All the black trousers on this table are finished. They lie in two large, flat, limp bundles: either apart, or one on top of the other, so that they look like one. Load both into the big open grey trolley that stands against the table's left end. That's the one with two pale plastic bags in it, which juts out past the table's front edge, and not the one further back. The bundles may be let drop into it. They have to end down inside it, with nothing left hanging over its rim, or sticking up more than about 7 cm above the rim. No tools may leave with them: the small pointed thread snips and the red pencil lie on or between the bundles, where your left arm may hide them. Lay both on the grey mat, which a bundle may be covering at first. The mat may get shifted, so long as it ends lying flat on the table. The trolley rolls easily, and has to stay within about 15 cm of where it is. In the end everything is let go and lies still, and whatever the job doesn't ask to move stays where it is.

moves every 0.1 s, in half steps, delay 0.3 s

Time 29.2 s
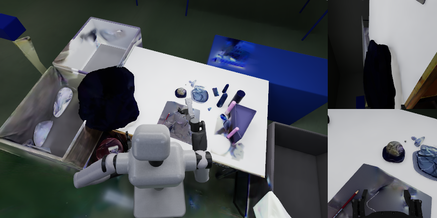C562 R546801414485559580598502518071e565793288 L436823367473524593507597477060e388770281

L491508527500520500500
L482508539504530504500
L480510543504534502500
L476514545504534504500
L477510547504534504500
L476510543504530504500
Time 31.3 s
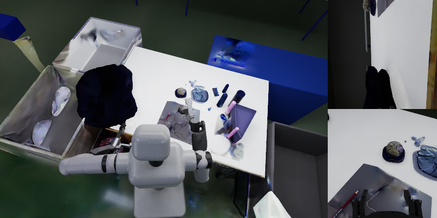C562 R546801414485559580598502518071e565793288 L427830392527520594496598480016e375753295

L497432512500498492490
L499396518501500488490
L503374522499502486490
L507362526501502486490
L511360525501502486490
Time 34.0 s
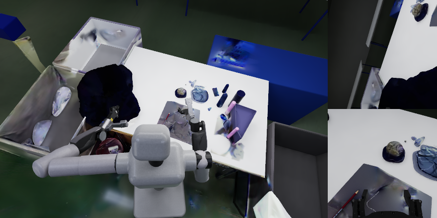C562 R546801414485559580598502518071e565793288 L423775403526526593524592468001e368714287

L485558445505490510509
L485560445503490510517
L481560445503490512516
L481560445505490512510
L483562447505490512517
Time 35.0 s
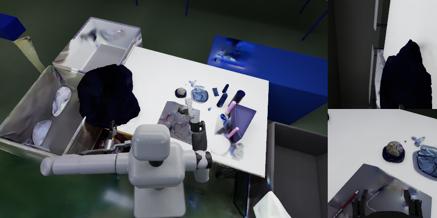C562 R546801414485559580598502518071e565793288 L415799378504516599509598484053e368728290

L486566459504486508506
L490560466502486506506
L490548472502488504500e522554469
L493538478502490502500e522544463
L489532481500492502500
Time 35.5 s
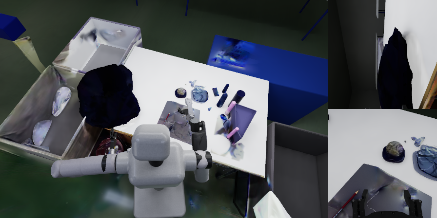C562 R546801414485559580598502518071e565793288 L411814368491510599504599490065e372744289

L493524484502494504500
L493518490502494502500
L495518490502494502500e516522469
L496514492e516520463
L491520488500494502500
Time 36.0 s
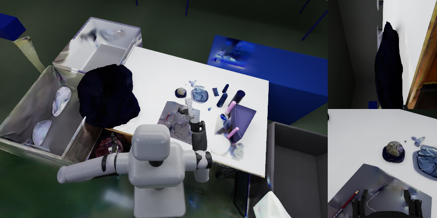C562 R546801414485559580598502518071e565793288 L410822364484508598503600492068e376754284

L491518490
L496512492500496500500
L496506494e511508477
L498502496e509506479
L494504494
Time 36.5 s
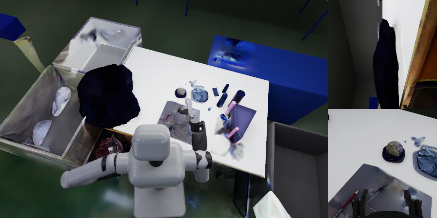C562 R546801414485559580598502518071e565793288 L410826363481506598502600494068e379758279

L496502498
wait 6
L521502515494502500500
L540506530488504499500
L554498541490506497500
L556496543488508497500e506510506
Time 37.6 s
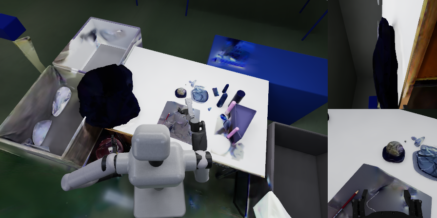C562 R546801414485559580598502518071e565793288 L410827362480508598502600493068e380759277

L549498551488506497500e505510510
L535496556488504497500
L522494565492504498500
L508492570494504498500
L498494564496502498500
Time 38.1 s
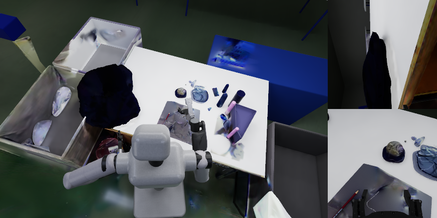C562 R546801414485559580598502518071e565793288 L421829372485521597503598479068e381761279

L497492560498502500500
L497494550
L496494544
L498496540
L492494544
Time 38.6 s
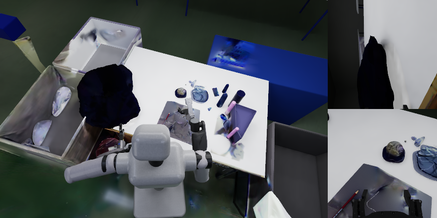C562 R546801414485559580598502518071e565793288 L422829387487528595503596473068e380762286

L492492533
L493490520
L495490512
L495476510504500502494
L494462508506500502494
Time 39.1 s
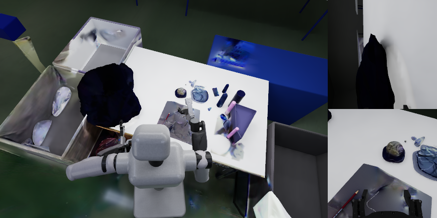C562 R546801414485559580598502518071e565793288 L422830393488529595504596472068e381763290

L495450510510500501488
L497446510512500501490
L500468504506500500494
L502478506
L502484506
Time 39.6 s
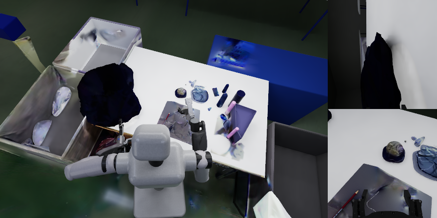C562 R546801414485559580598502518071e565793288 L421825394488526596503596474060e379761290

L502486506
L502486506
L502486506
L502486506
L502488506
L502492504
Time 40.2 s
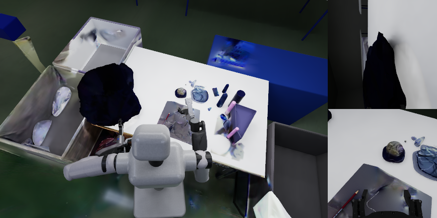C562 R546801414485559580598502518071e565793288 L421824394488526596503597474057e379760289

L502494502
L500496502
hold
hold
hold
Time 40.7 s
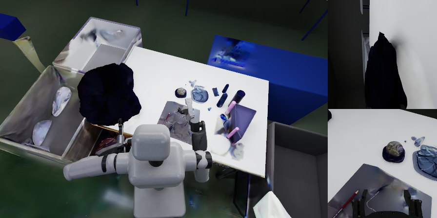C562 R546801414485559580598502518071e565793288 L421822394488525596503597475057e379760289

L504500506504510500495
L509502510508522500495
L508510508508530502492
L506512508508530502494
L500510504506520502500
L500510506506518502494
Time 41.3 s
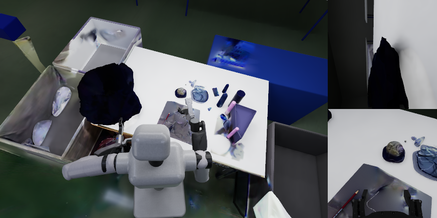C562 R546801414485559580598502518071e565793288 L423821396499520598502598480054e378758290

L502512508506524500494
L500510506504520500500
L498508506504516502500
L502508506506518500500
L500508506502510500460
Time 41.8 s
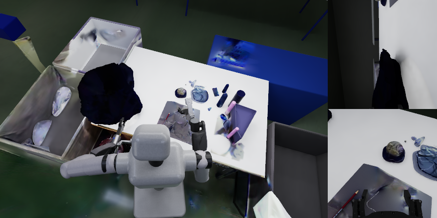C562 R546801414485559580598502518071e565793288 L426823397521513597498599487047e377756292

L496508504500502500460
L496504500498498500467
L496506498498498500484
L498504498498498500487
L498504498498500500487
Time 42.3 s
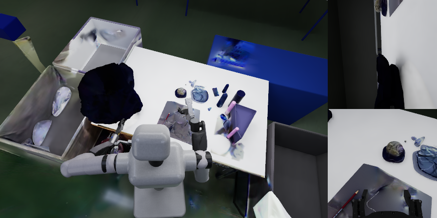C562 R546801414485559580598502518071e565793288 L426823398531510595497600491015e377757294

L498504498500500500487
L498504498
L498504500
hold
hold
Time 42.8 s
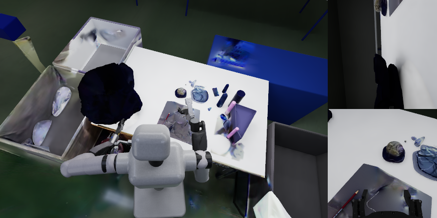C562 R546801414485559580598502518071e565793288 L426823398531510595497599490014e377756294

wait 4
L498474502496500496490
L498448506494500494490
L497412512494500492490
L497390516493502488490
L497376522493502488490
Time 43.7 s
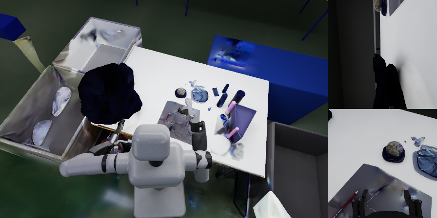C562 R546801414485559580598502518071e565793288 L426822398531512594498599487014e375753293

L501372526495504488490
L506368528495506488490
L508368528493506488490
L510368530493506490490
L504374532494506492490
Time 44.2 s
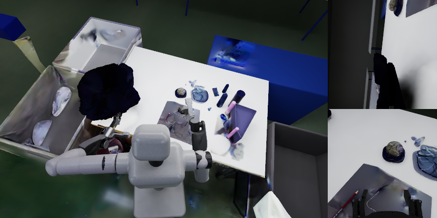C562 R546801414485559580598502518071e565793288 L423800402532521593508597475014e369733292

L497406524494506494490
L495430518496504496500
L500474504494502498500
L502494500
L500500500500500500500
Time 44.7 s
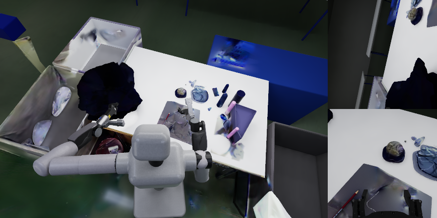C562 R546801414485559580598502518071e565793288 L423772409537525590516593468000e368715289

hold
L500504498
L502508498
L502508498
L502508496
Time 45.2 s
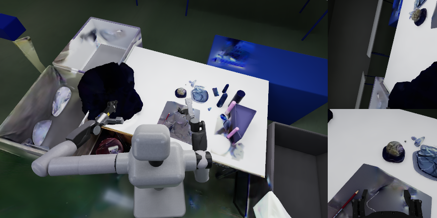C562 R546801414485559580598502518071e565793288 L422768410537524590516593468000e368712288

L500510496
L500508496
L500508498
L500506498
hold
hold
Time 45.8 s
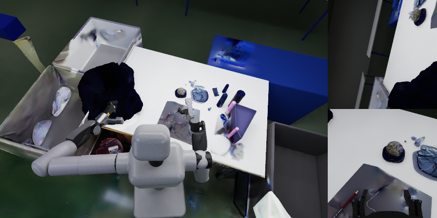C562 R546801414485559580598502518071e565793288 L422769410537524590516593468000e368712288

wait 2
L508518492500490504514
L515538485498482506509
L533556474498478506517
L532562472498472508510
L531542476498482502507
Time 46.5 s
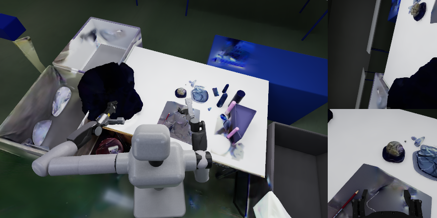C562 R546801414485559580598502518071e565793288 L422772409531526591515594469006e368714289

L531540478498484502513
L525552479501474510512
L529542480498484502508
L531542478498482500513
L521550479501472510512
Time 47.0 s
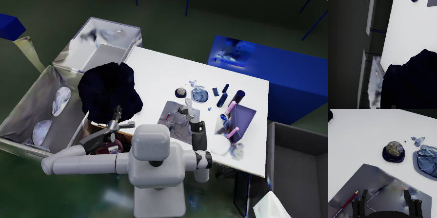C562 R546801414485559580598502518071e565793288 L426784404508527596513595472026e369729292

L529544480498484502508
L525544483498482502513
L519552479501472510512
L525548481498482502507
L521548485498484502514
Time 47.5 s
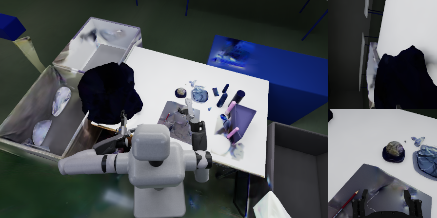C562 R546801414485559580598502518071e565793288 L431795399489527596513596474043e375752294

L513556485498474508513
L507568476494472504509e632612396
L497584476492468504507e638592416
L497594480490470503506e625568447
L501562490494482500500
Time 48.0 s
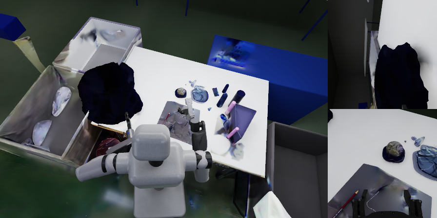C562 R546801414485559580598502518071e565793288 L437803397474524594511597479064e391774288

L500544498498488500500
L496538504500488500500
L498542502498488498500e567520480
L498530504498492500500e565514478
L496532500496492498500
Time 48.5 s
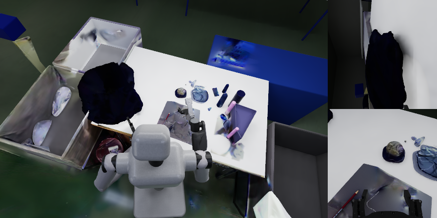C562 R546801414485559580598502518071e565793288 L437819394456526586513597477070e414788277

L494524500498494498500
L496516502
L496514504500496500500e545504485
L498516502e553504483
L496524498498494498500
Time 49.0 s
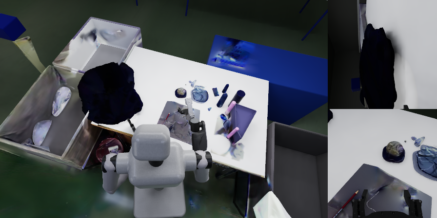C562 R546801414485559580598502518071e565793288 L436825395451527583515596477070e426790274

L494516500
L498506502
hold
hold
hold
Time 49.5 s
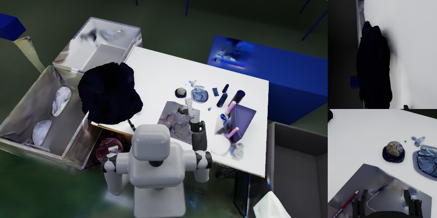C562 R546801414485559580598502518071e565793288 L436829395449528582515596477070e433791272

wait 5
L493498512
L487496525502498500500
L484494531
L486496529
L491498517e512502505
L485492519e512502503
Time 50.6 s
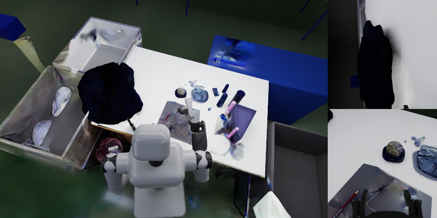C562 R546801414485559580598502518071e565793288 L434829398449527582515596478070e433792274

L485494517
L489500517
L495500510
L495496512
L493496516
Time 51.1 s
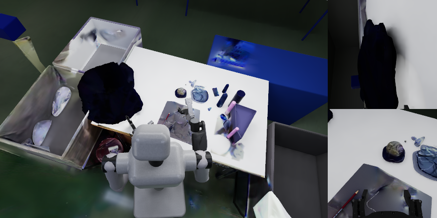C562 R546801414485559580598502518071e565793288 L432828403448527581515596478071e435792277

L489494519
L485494519
L485494515
L484494509
L484494505
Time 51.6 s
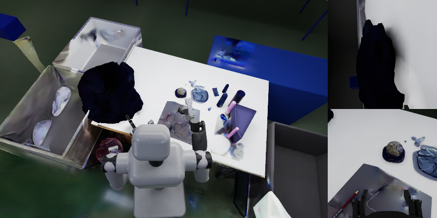C562 R546801414485559580598502518071e565793288 L432829405449528582516596477071e435793279

L484492505
L484492505
L484492505
L484492505
L484492505
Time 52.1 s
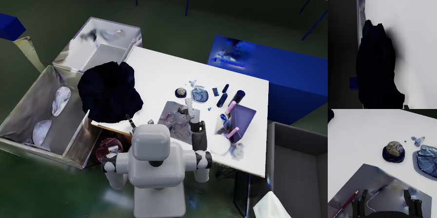C562 R546801414485559580598502518071e565793288 L432829406450528582516596477071e435793279

L484492505
L484492505
L484492505
L484492505
L484492505
L488492499
L492492494
L493492490
L497494486
L503496484
L507498484
L505500490
L502500494
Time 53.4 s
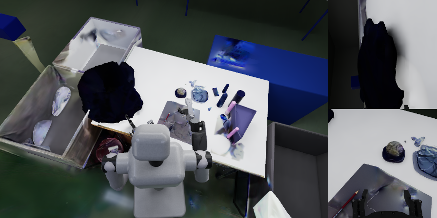C562 R546801414485559580598502518071e565793288 L431828404448527581515596478071e435793278

hold
hold
hold
hold
hold
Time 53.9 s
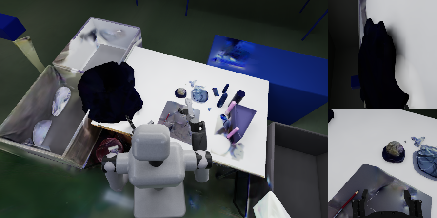C562 R546801414485559580598502518071e565793288 L432828403448527581515596478071e434792277

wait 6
L500486500
L500472500
L502464502
L502460504
L500470504e508500494
L500482506e514500493
L498492504
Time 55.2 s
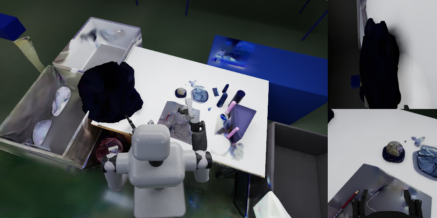C562 R546801414485559580598502518071e565793288 L432824402448528581515596477071e433792277

L498494504
L498494504
L498492504
L498492504
L498494504
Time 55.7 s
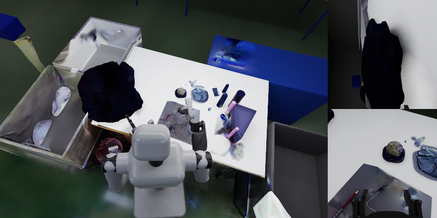C562 R546801414485559580598502518071e565793288 L432822402449528581515596477071e433792276

L498494502
L498494502
L498496502
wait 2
L498512500
L500526500
L500536498
L500540498
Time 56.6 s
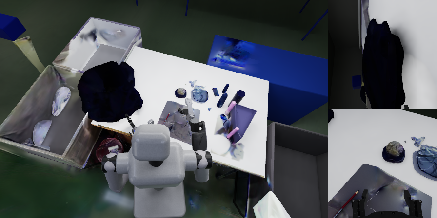C562 R546801414485559580598502518071e565793288 L432821402449527582515596478071e434792276

L512530503
L525518509
L535510514
L541510514
L530498506
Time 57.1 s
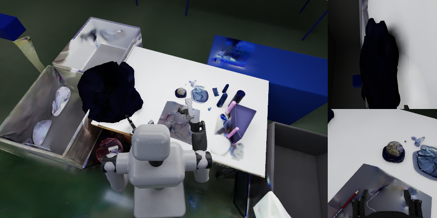C562 R546801414485559580598502518071e565793288 L432826403448525581514597479071e437793277

L518484501
L510474499
L508470500
L506482500
L506496500
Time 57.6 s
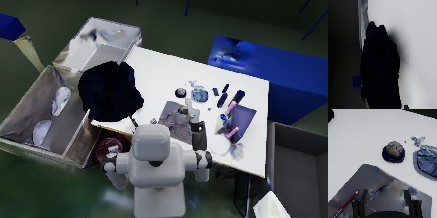C562 R546801414485559580598502518071e565793288 L437824406448526581515596478071e439793280

L506504500
L506504500
L506504500
L504504498
L504504498
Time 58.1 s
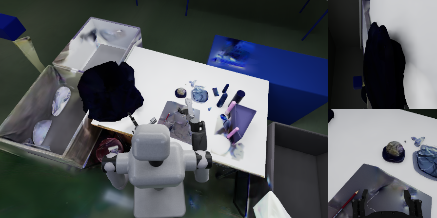C562 R546801414485559580598502518071e565793288 L437820406448526581515597479071e437793280

L504504498
L504504498
L502504498
hold
hold
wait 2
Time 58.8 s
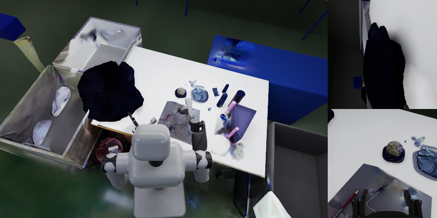C562 R546801414485559580598502518071e565793288 L438821406448526581515596478071e437793280

hold
hold
hold
L504502496494496496500
L510504491488492493500
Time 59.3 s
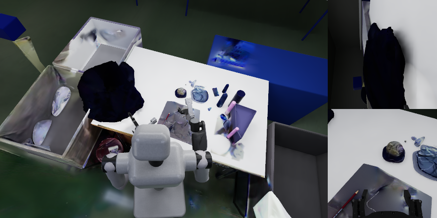C562 R546801414485559580598502518071e565793288 L438821406448526582515596478071e437793280

L512506497489492491500
L510512503491494490500e534502506
L504524504490496493500e536500502
L500536500490496493500
L498538500490496495500
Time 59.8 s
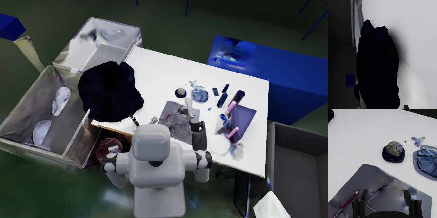C562 R546801414485559580598502518071e565793288 L439822405447534577520594472071e438793282

L500532502490498495500
L500518504496498496500
L498506502
L495502510
L489500519
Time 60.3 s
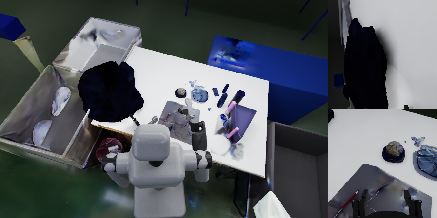C562 R546801414485559580598502518071e565793288 L440830405447544573526590465071e443794283

L491498515
L491500513
L491502513
L489500515
L491500515
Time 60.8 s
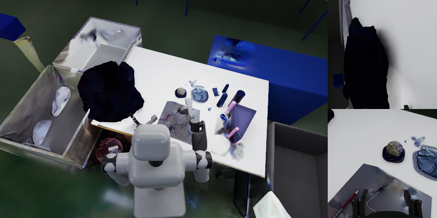C562 R546801414485559580598502518071e565793288 L439830407447543573526590465071e443794285

L489498517
L487492519
L489490515
L494496508
L496500504
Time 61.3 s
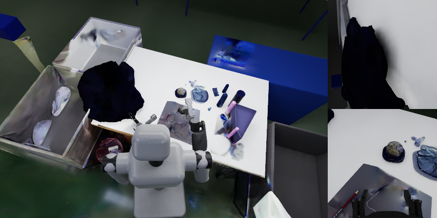C562 R546801414485559580598502518071e565793288 L438831410447545572527589464071e443794287

L496500502
hold
hold
hold
hold
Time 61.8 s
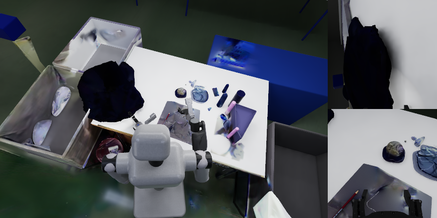C562 R546801414485559580598502518071e565793288 L437830411447544573526590465071e443794288

hold
hold
hold
hold
L500494500
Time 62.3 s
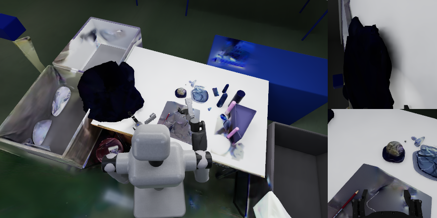C562 R546801414485559580598502518071e565793288 L437830411447544572527590465071e442794288

L500488500
L502482500
L502480500
L502484502
L500488504
L500492504
L500492502
